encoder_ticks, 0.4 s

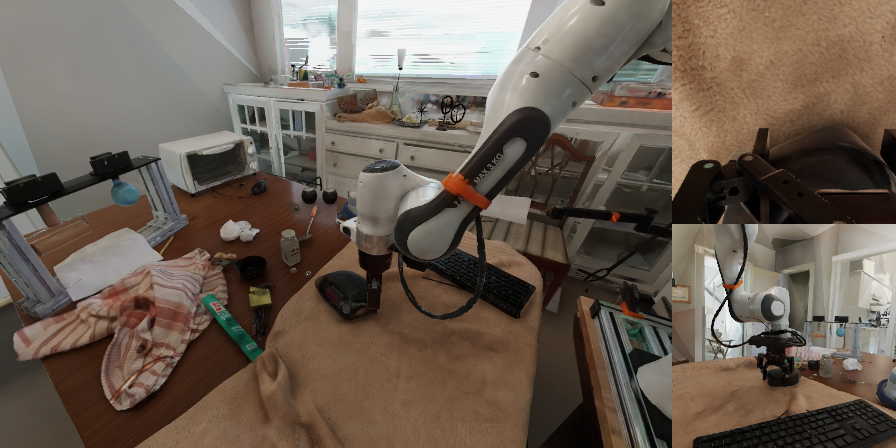R joints -4 32 10 -119 -14 149 -9, 574 76 30, -1 -1 -100, -44 90 -1, 82. Camera 396 524 544, 45 -72 -53, -85 -53 0
2006,2411,2166,694,1893,3740,1944,82

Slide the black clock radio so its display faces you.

1984,2441,2181,745,1889,3722,1868,82
